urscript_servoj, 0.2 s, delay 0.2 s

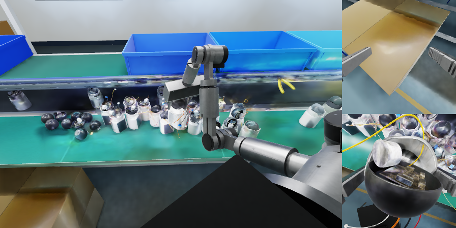R joints 151 -88 -75 -90 -16 125 -10, 601 -407 293, 39 -9 -91, -23 -97 0, 85. L joints -79 -90 101 -88 20 32 -21, 591 400 -43, 74 2 -67, -1 -100 -4, 92. Torso joints 655. Base. Head -35 41. Camera 130 -32 760, 62 -44 -65, -58 -81 0
servoj([2.6323, -1.5407, -1.3059, -1.5771, -0.2766, 2.1795, -0.1798]) # right
rq_move(21) # right
servoj([-1.3866, -1.5710, 1.7627, -1.5445, 0.3565, 0.5615, -0.3723]) # left
rq_move(0) # left
set_torso([0.655])
set_base([0.000, 0.000, 0.0000])
set_head([-0.6179, 0.7207])

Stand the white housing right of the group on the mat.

servoj([2.6845, -1.4539, -1.2782, -1.6546, -0.2703, 2.3096, -0.2530]) # right
rq_move(135) # right
set_base([0.000, 0.000, -0.0027])
